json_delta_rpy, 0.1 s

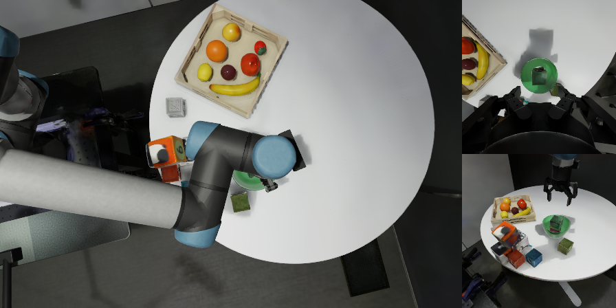R 645 -183 211, 0 0 -100, 17 -99 0, 85. Camera 562 -201 990, 2 8 -100, 97 -22 0

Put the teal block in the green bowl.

{"done": true}
